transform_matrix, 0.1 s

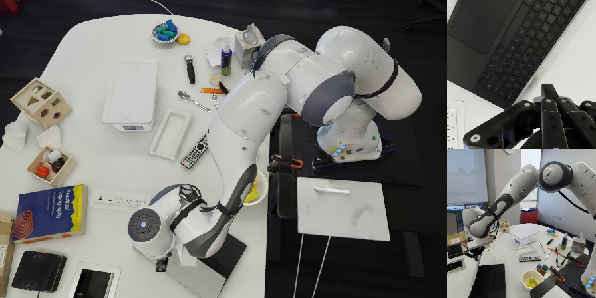R 537 447 195, 1 0 -100, -8 100 0, 0. Camera 357 577 1176, 4 -45 -89, -100 -10 1
matrix: -0.997 -0.079 0.014 0.537 -0.079 0.997 0.004 0.447 -0.014 0.003 -1.000 0.195; gripper: 0.000

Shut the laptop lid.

matrix: -0.997 -0.081 0.008 0.534 -0.081 0.997 0.002 0.446 -0.008 0.001 -1.000 0.193
